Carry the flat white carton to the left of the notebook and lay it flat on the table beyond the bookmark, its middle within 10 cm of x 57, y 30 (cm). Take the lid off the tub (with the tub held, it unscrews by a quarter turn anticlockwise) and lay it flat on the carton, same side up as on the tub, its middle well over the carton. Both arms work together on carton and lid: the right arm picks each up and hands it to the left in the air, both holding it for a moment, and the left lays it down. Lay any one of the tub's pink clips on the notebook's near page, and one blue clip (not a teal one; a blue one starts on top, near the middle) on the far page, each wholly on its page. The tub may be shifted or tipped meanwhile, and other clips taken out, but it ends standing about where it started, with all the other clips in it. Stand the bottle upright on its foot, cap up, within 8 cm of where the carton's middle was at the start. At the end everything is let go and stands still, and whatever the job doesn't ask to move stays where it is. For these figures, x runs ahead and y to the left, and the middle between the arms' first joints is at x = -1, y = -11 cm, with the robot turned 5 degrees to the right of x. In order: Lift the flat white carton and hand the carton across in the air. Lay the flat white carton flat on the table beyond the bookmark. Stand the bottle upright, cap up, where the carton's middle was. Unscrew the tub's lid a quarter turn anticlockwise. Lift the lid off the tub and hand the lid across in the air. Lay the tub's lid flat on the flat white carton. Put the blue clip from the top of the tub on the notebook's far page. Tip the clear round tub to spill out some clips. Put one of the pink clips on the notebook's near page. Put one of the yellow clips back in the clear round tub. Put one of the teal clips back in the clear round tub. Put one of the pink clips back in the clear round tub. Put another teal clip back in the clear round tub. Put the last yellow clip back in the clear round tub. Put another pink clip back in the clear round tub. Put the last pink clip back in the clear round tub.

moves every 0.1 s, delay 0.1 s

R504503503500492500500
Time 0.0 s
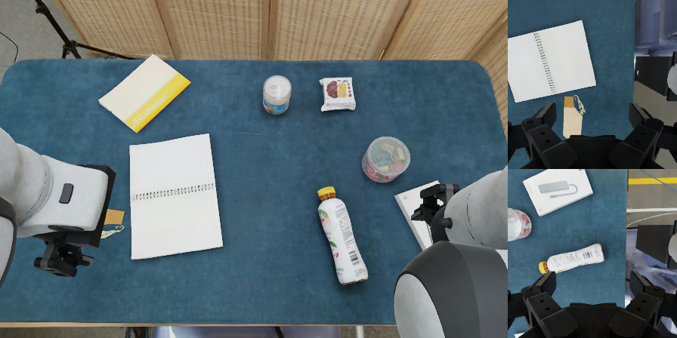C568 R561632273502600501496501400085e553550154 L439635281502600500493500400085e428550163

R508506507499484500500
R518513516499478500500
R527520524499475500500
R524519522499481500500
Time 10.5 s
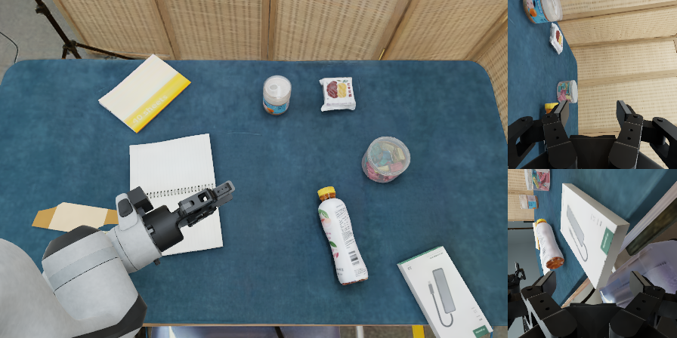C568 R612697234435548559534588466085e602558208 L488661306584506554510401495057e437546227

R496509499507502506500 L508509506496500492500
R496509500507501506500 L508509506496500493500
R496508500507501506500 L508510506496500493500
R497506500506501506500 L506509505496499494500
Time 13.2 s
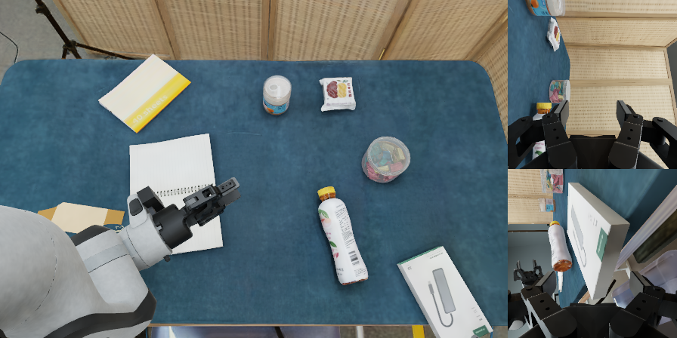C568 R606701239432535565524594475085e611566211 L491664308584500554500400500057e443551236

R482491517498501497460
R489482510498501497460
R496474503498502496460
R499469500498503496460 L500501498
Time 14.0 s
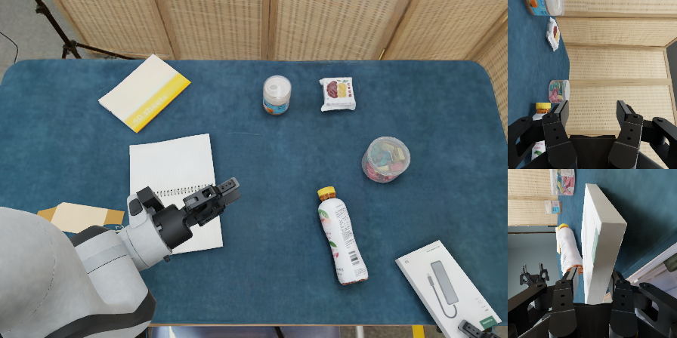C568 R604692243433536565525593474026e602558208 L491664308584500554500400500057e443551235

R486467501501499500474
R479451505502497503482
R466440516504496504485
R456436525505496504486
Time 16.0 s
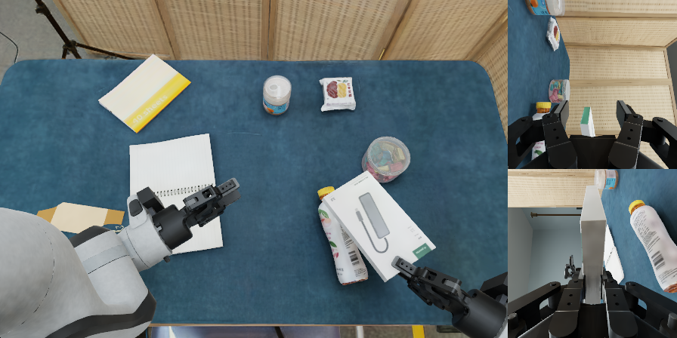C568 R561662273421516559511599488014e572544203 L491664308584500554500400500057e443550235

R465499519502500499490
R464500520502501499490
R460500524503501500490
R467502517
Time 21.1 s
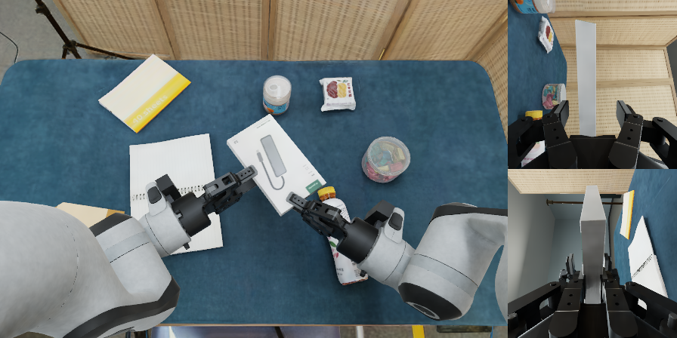C568 R518664302416500554500600500014e568551227 L501662315584499555501400498057e446551235

L508508507497498499500
L505508505497499499460
L503508504497499499460
L503508504497499499460
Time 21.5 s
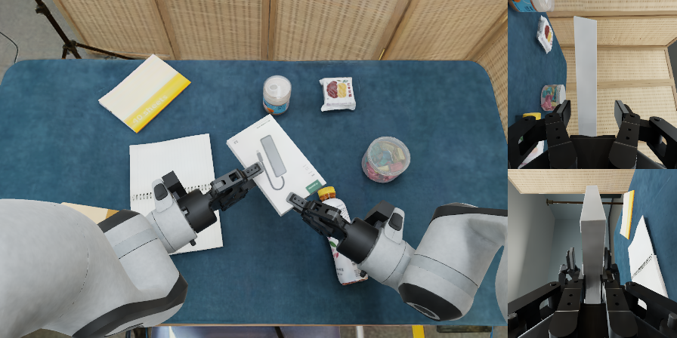C568 R518664302416500554500600500014e568551227 L503662316584500555501400498042e447551235

L503507504497499499460
L502507503498499499468
L502505503499499499478
L501501502499499499486
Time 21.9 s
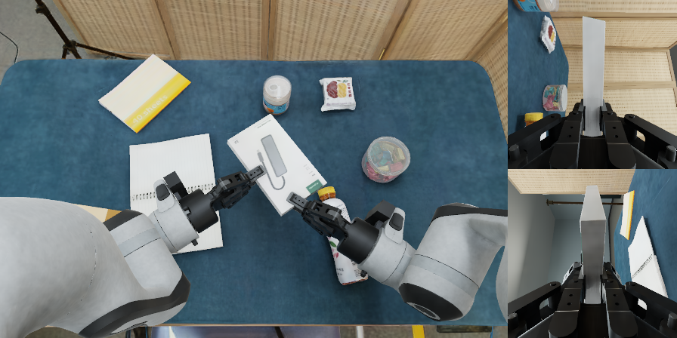C568 R519664302416500555500600500014e568551227 L503664316583501555501400500014e448552236

R498500500 L499500502500499499486
R497500499 L498500501500500499486
R497500499 L498500501
R497500499 L498499501
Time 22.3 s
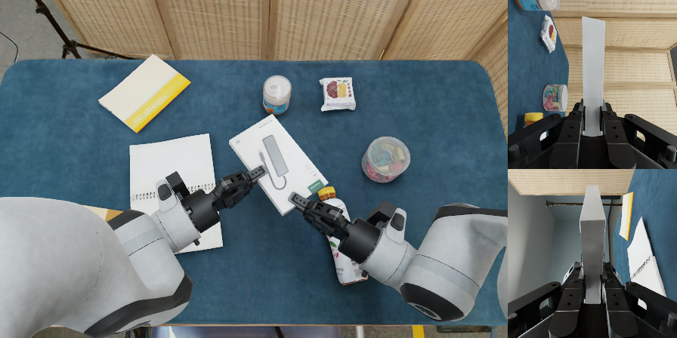C568 R519664302417500555500600500014e568551227 L504664316583500556500400500014e448552236

R497500499 L498499501
R497500499 L498499501
R497500500 L498499501
R497500500 L498499501
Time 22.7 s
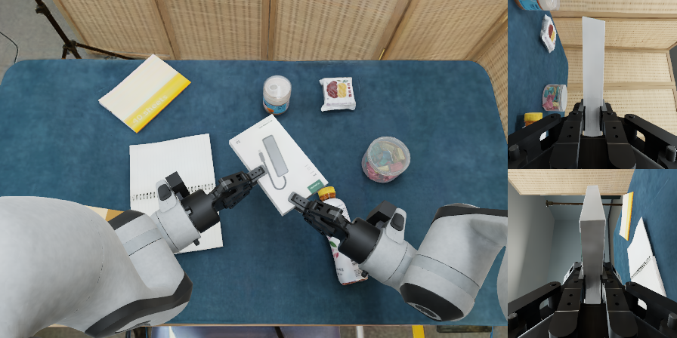C568 R519664302417500555500600500014e568551227 L504664316583500556500400500014e449552236

R497500499 L498499501
R498500499
R498500499499499500531
R498501499500499500531
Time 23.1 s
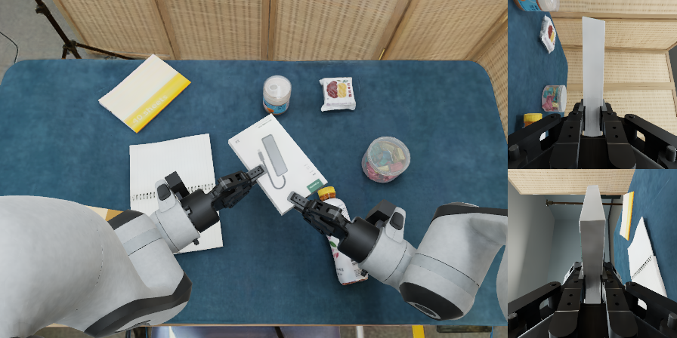C568 R519664302416500555500600500014e568551227 L503664316583500556499400500014e449552237

R499501498500499500530
R502501500500500500522 L502499498
R507502501500501499513 L504498497
R508502501500501499505 L504497496
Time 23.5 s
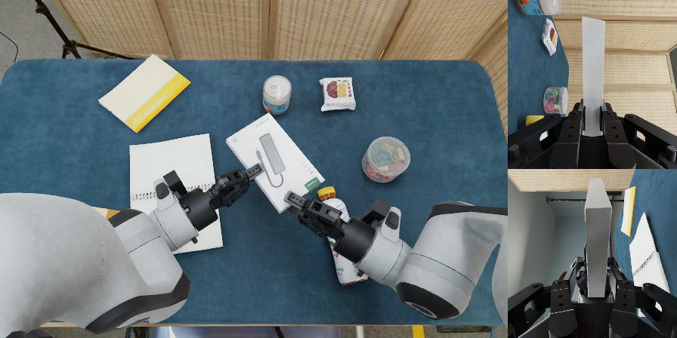C568 R516664302415499553499600500045e567551227 L502664317583500556500400501014e449553237

R508502501 L504497496
R507502501 L503497496
R505502501 L502497497
R502501501 L501497498
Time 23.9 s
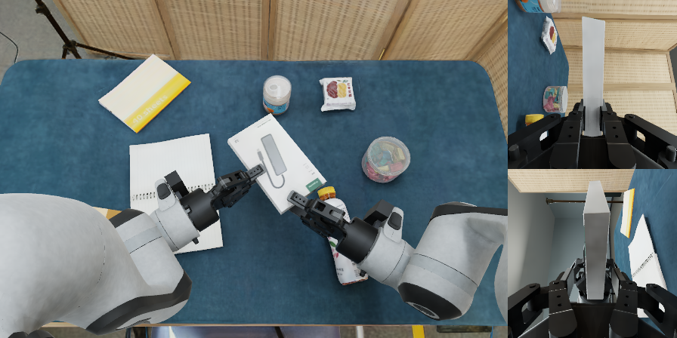C568 R518664302416500554500600500045e568551227 L503664317583500556500400501014e449553237

L500497499
L499497499
L499497499
R500501501500500500540 L484498501
R500501501500500500540 L468499502
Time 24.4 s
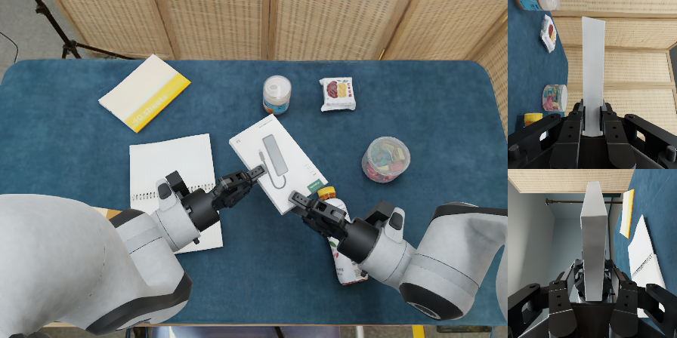C568 R518664302416500554500600500048e568551227 L503664317584500555500400500014e448553237

R500501501500500500537 L454499503500499501490
R500501501500500500528 L457499503
R503500499498499495519 L456499502498501502490
R505499498497497491510 L458499501497503503490
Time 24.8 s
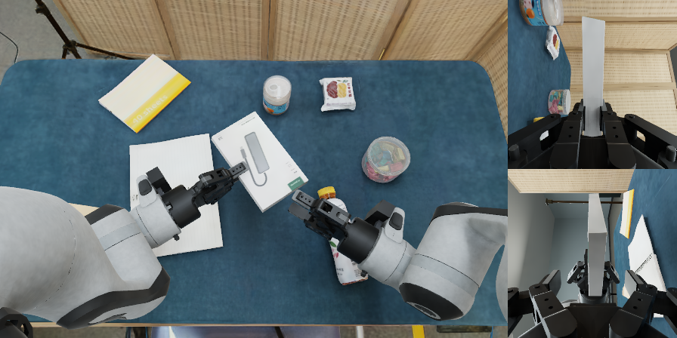C568 R518664302416500554500600500083e567550226 L491664318584502555503400500014e444552238

R508498496495496487500 L455499503497505504490
R507494497496496489500 L462498505497503503490
R508492497496496488500 L461499509497503504490
R507492496495496487500 L461501510496503504490
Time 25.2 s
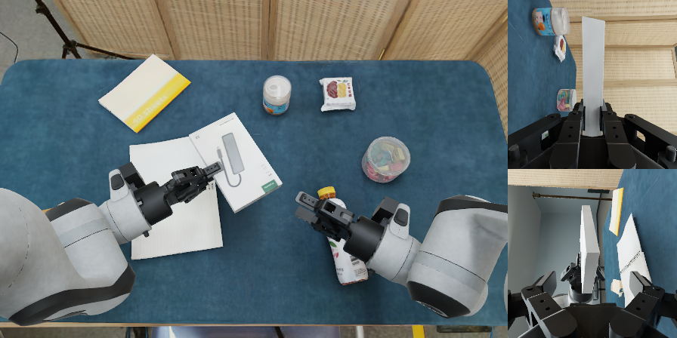C568 R521665301414511550511599497084e565548222 L479664319586506551506400501014e439551238

R507495495494495486500 L457503511496504505490
R505494496495496488500 L463504511496503504490
R503495496495496488500 L461506512496503505490
R503496496495495487500 L460508513496504505490
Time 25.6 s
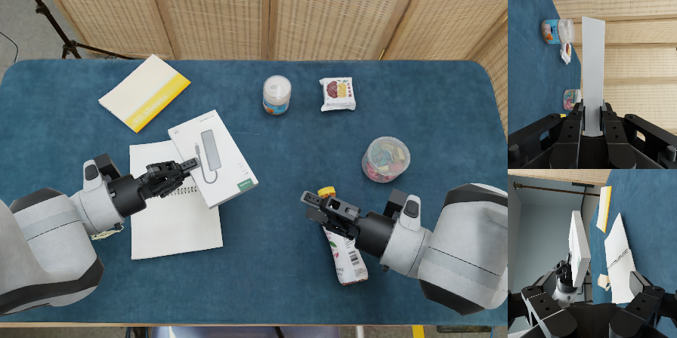C568 R524664300414524546523597494084e562545215 L468663321587510548511401502014e435551238

R503498496494494486500 L456510514495504505490
R501497497495495488500 L463511513496503504490
R501496499495495488500 L461512514496503504490
R501498499494495488500 L461512514496504504490
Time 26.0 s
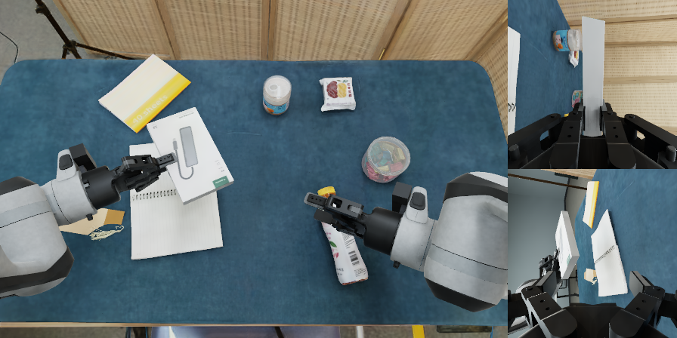C568 R527664299416536540535593491084e559544210 L456664323588516545516401503014e432552240

R502499499494494486500 L457513515496505504490
R501498500495495489500 L463511513496504503490
R501498501495495488500 L461512514496504502490
R502499500495495488500 L460513514496505503490
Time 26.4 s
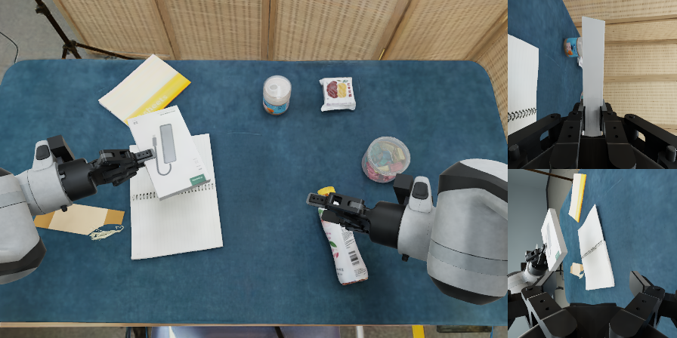C568 R529665299419547534547588489084e558543206 L444665326589520542520402504014e430555244

R503501500494494486500 L457514515496505503490
R500500501495495489500 L464513514496505503490
R500500502495495489500 L462514515496505503490e490522527
R501501502495494488500 L461514515496505503490e489524528
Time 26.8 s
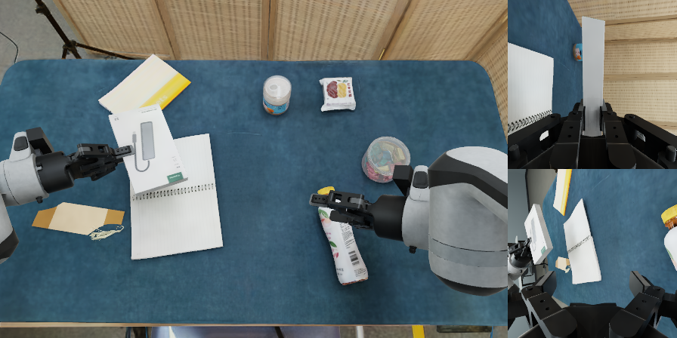C568 R532666299423558526557581488084e556542205 L433667329589524538524403505014e427558249

R503502502495494487500 L457515516496505503490
R501501502496495489500 L465513514496505502490
R500501503495495489500 L464516515496505502490
R501502502495494488500 L463517516496506503490
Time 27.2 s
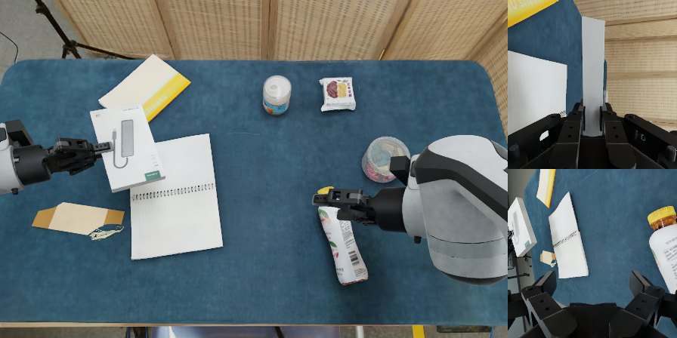C568 R535667299429568519567573489084e556542204 L421668332589528535528404505014e423563254

R502503502494494487500 L459519517495507504490
R500502503496495489500 L466517515496506503490
R499503504496495489500 L464519515495506503490
R500505503495494489500 L463520516495507504490
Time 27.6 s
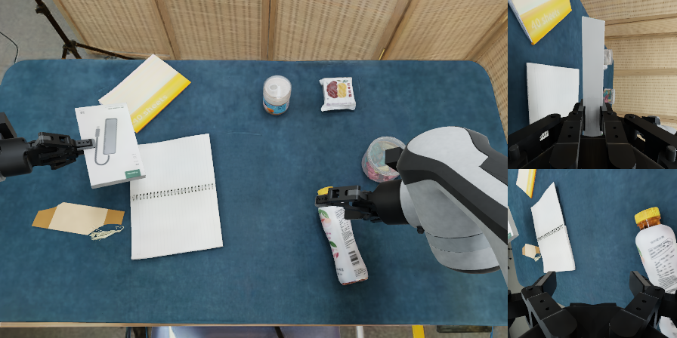C568 R537668299436576511576565490084e556542204 L409671335589532531532406506014e419569259

R501507503494493488500 L459522517495507505490
R499506505495495490500 L466520515495507504490e481534521
R498508506495495490500 L466523515495507504490e479537521
R498510506494494490500 L466526515495508504490
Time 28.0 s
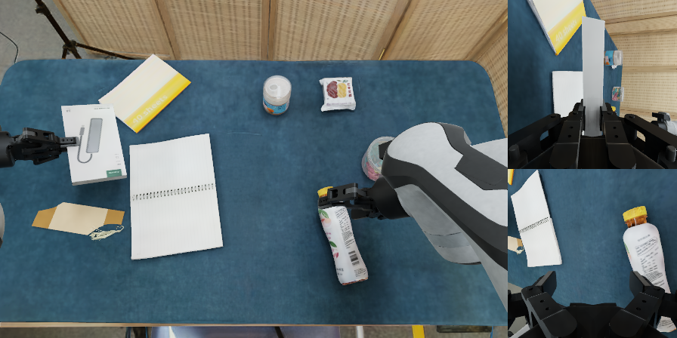C568 R540669298445584503583555493084e555542205 L398675338589538526538408507014e414576264

R499511506493493489500 L463529517495509505490
R498510507495495491500 L470526515495508504490
R498511507494494490500 L473533514495508504490
R499513506493493488500 L477537514495508504490
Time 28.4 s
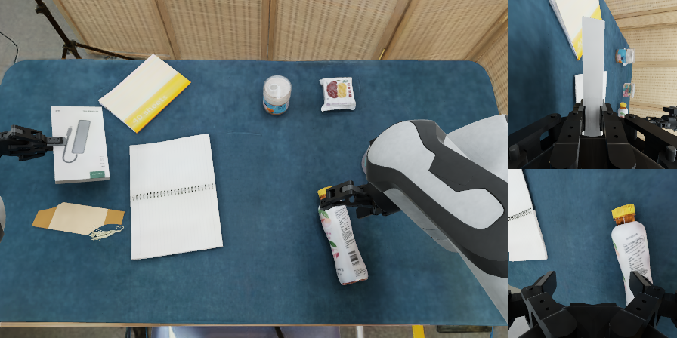C568 R543671298455589495589545496084e556543208 L388681341588544521543410507014e408585268

R498513506493492488500 L481538513495508503490
R497514506492491487500 L487537511496506502490
R498516506490489485500 L492534509496505500490
R498517504488488484500 L498525507497503499540
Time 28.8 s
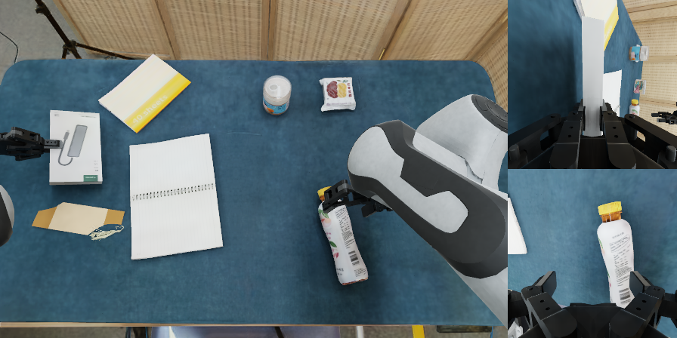C568 R546674298470594485595530502084e557544212 L382690343587547516547412507014e404593270

R497518503487488483500 L501516506498503499540
R496518502487489484500 L502508506498502499540
R495517502487490486500 L503504506499502499540
R494515501488491488500 L503503506499501499540
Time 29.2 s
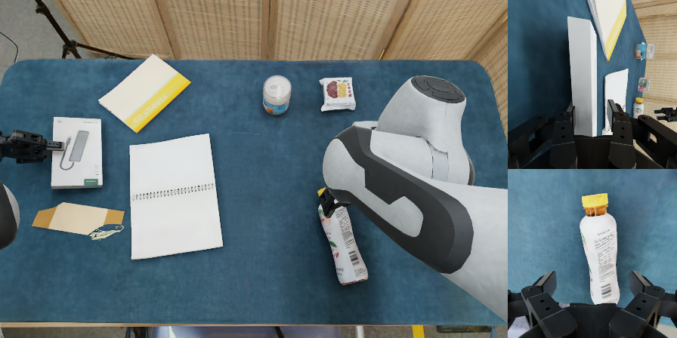C568 R548678298490595472598513512084e558546219 L382693343587547514547412506045e402597271

R493513501489492490500 L503504505498501499540
R493512500490493490500 L502505504498501499531
R493512500491494491500 L502505503499500500522
R492511499492494491500 L500504502500500500512
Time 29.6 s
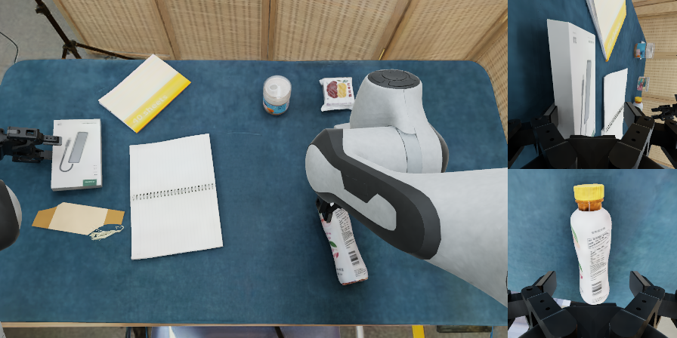C568 R549681297503593463598504519084e558549225 L382694344587547512546412507083e402599272

R491508500494496494500 L500501502
R491505501496498497500 L499499502
R491503501497500499500 L499497501
R492501501 L499497501
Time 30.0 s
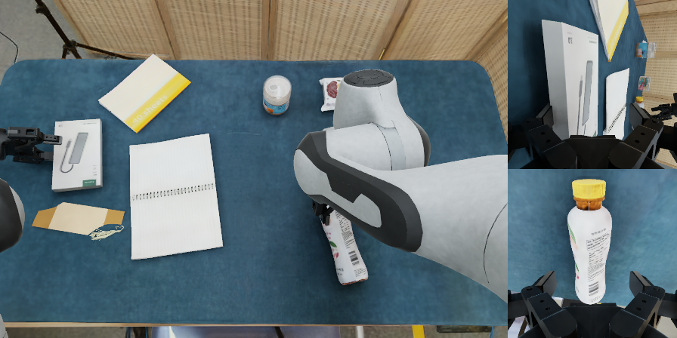C568 R549683297509591460597500523084e558551229 L382695344587547512546412507085e402600272

R493501500 L499498500
R493501500
R493502500
R494502500
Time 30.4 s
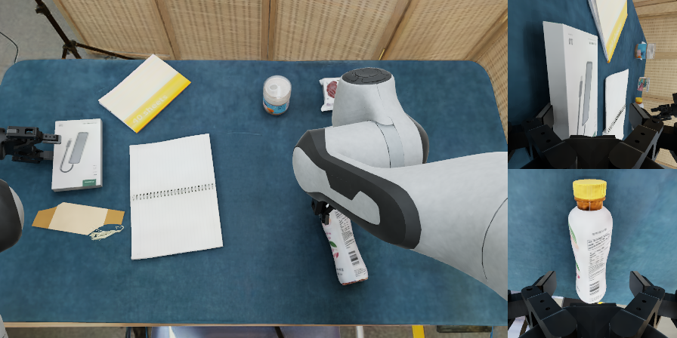C568 R548683297509591459598500522084e557551229 L382694344587547513546412507085e402600272

R496502500
hold
hold
hold
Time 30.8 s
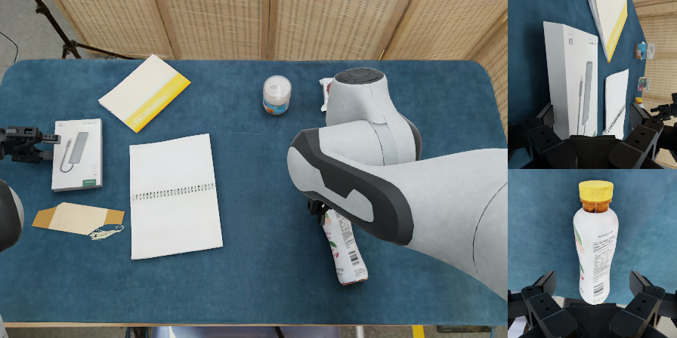C568 R547684297509590458597500522084e557552230 L382694344587547513546412507085e402600272

hold
hold
hold
hold
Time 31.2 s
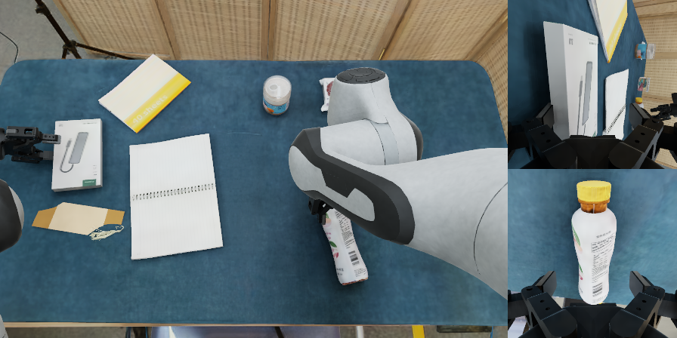C568 R547684297509590458598500522084e557552231 L382694344587547513546412507085e401600272

hold
R502512493 L492501498
R504525487 L483502497
R505529485 L480503496
R505539482 L481495497
R506545480 L485489498
R505538484 L490490499
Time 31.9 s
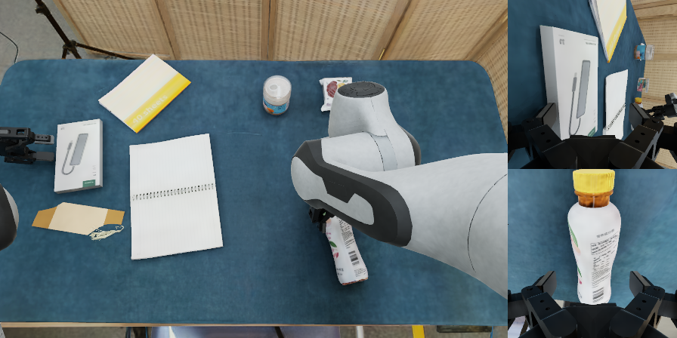C568 R548692293508590457598501521084e558553233 L377692343587546514546411507085e400600271

R505535485 L493487500
R504531488 L494483500
R503522492503499499460 L495479499
R502515495503499499460 L495476498501502501500
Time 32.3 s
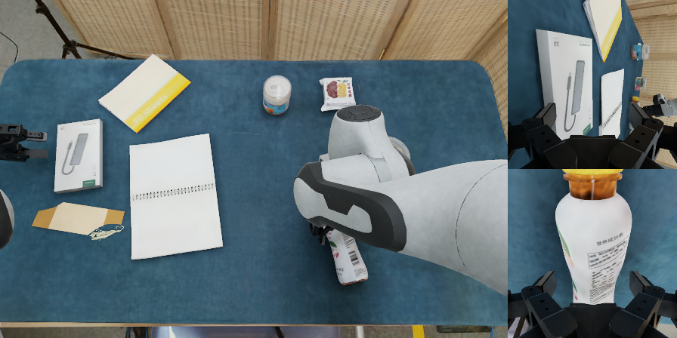C568 R549700289508590456598502522081e559555236 L376688344588546514546411506085e399598271

R501508498503499499460 L496476497505504503500
R501505500503500499460 L498477496510506505500
R501504500503500499467 L501480494513508506500
R501504500503500499476 L505482492515510507500
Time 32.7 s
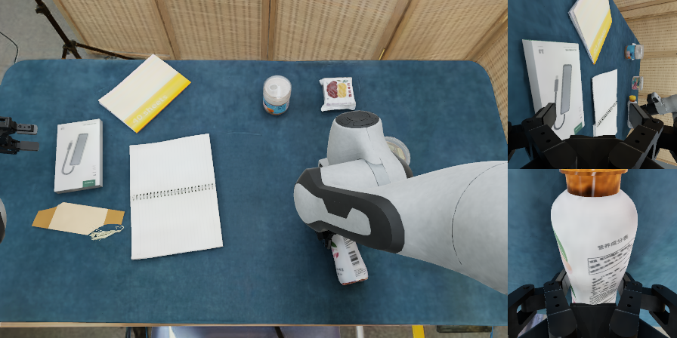C568 R549701288509590456598501522048e559556237 L375680345587547515548412498085e400594269

R504489499503501497482 L508486491515510507500
R507475499504502495484 L510488491515509506500e511472491
R508469499504503495484 L509493491512507506500e509475491
R512461498505506489484 L511494491513507506500
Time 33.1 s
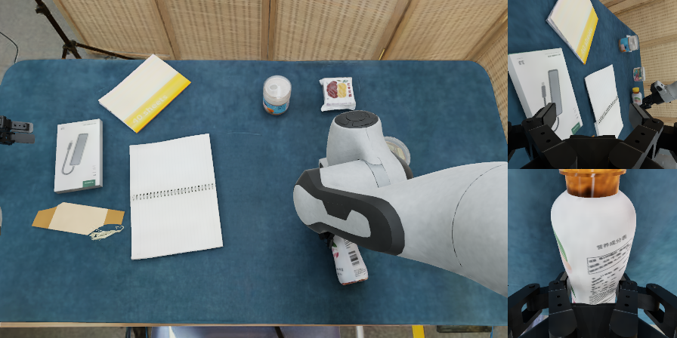C568 R550700289510590458598499520046e559555235 L377674344586549513550416482085e403589268

R515457497506509484490 L513493492515507507500
R519457494507512480490 L519493492516509507500
R521458492508514478490 L523492492517509508500
R524460491509515478490 L527493491517510508500
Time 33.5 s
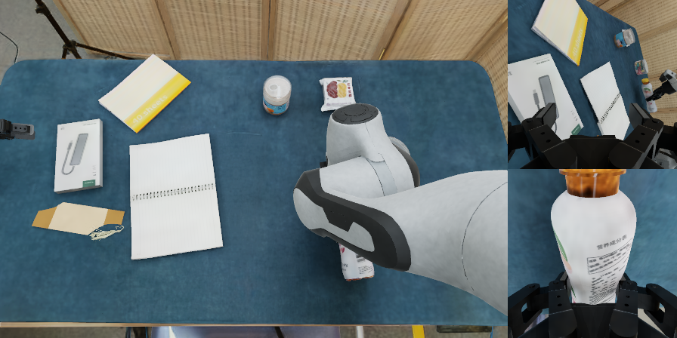C568 R554692290520591462598482509046e557551229 L381671343585550514552421467085e406583266

R526461490510515478490 L529493489517510508500
R529463491511515479490 L533495487517510508500
R531465491511515479490 L535496486517510508500
R533467491512515480490 L539497484517510508500
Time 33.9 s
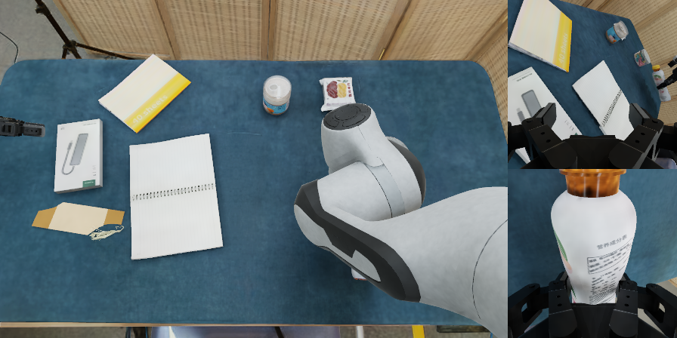C568 R561685289533589468592463491046e555548223 L390668342584553514552431450085e412576263

R534469491513515480490 L542498483517510508500
R534471490513515481490 L545499482517510508500
R534472490513515481490 L548499481516510508500
R526476491510511485490 L537500482512507507500
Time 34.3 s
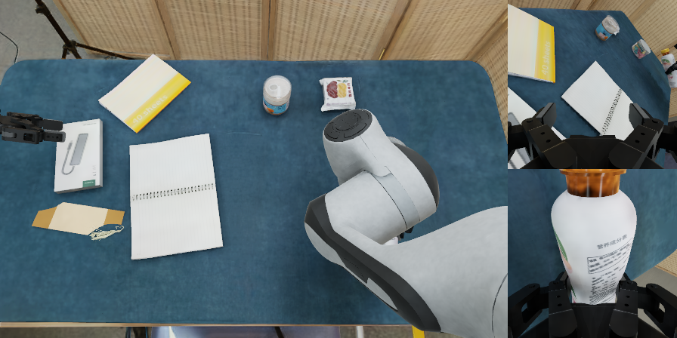C568 R570681289544586473582449472046e555546218 L402666341583554515550442435085e419568259

R525477492510510486490 L537501482512507507500
R525478493511510486490 L538502482512507507500
R524479493510509487490 L535503482511507507500
R526480493511509488490 L540503482511508507500e509475469
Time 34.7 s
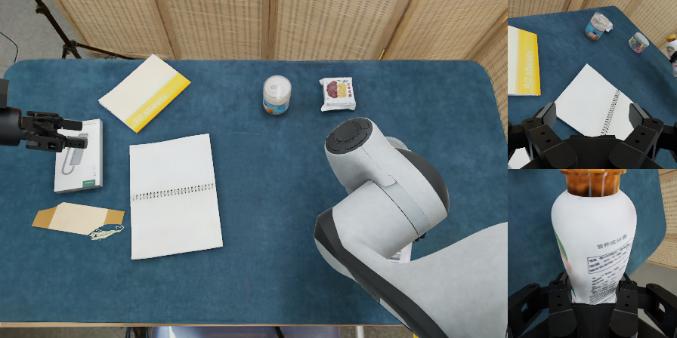C568 R576678288552583477572444459046e555545215 L414666338581556516548451427085e425561253

R526480493511509488490 L543503483512508507500e508475468
R527481494512509488490 L546503483512508507500
R527482494512509488490 L548503482512508507500
R527483494512509489490 L549503482511508507500
